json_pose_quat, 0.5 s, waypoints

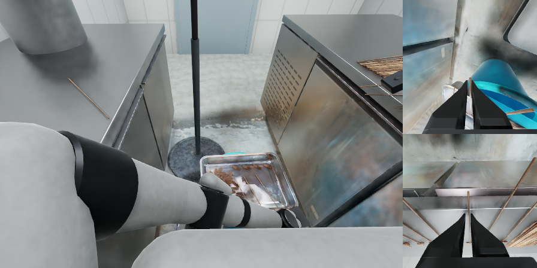R 445 -515 813, 0 -25 -97, 100 -3 1, 10. L 300 -273 373, 24 -34 -91, -28 87 -40, 7. Base. Camera 68 59 1094, 70 -1 -71, -1 -100 0
{"right": {"position": [0.445, -0.515, 0.813], "rotation": [0.093, 0.713, 0.689, -0.088], "gripper": 0.010}, "left": {"position": [0.300, -0.273, 0.373], "rotation": [0.092, -0.164, 0.963, -0.192], "gripper": 0.007}, "base": [0.000, 0.000, 0.000]}

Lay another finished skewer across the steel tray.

{"right": {"position": [0.444, -0.513, 0.811], "rotation": [0.094, 0.710, 0.692, -0.088], "gripper": 0.000}, "left": {"gripper": 0.000}}
